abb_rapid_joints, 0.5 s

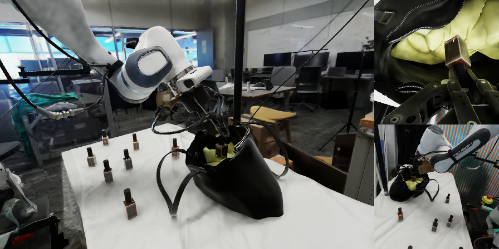R joints -131 -26 125 -120 -2 161 44, 679 -88 169, 40 -36 -84, 66 75 -1, 17. Camera 322 -469 389, 50 80 -32, 84 -55 -5
MoveAbsJ [-131.2,-25.8,125.2,-120.2,-1.9,161.0,43.7], vmax, fine, tool0;
g_MoveTo 16.7;

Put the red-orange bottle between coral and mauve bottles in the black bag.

MoveAbsJ [-137.4,-30.8,130.3,-117.3,1.8,164.9,41.7], vmax, fine, tool0;
g_MoveTo 0.0;
